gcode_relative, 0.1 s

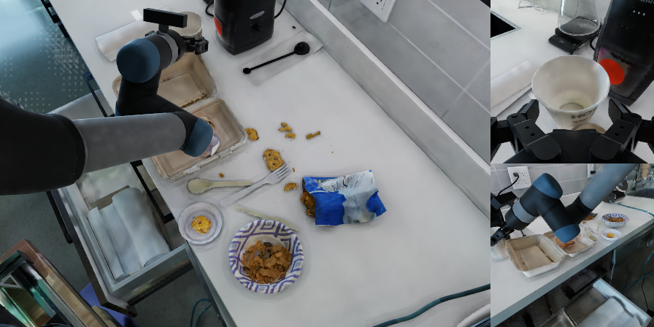R 724 296 91, 73 38 -57, 46 -89 0, 85. Camera 265 -299 815, 35 30 -89, 65 -76 0

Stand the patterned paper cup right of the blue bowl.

G91 G1 X-0.3 Y0.1 Z0.3 A0.0 B0.0 C0.0 S85.0
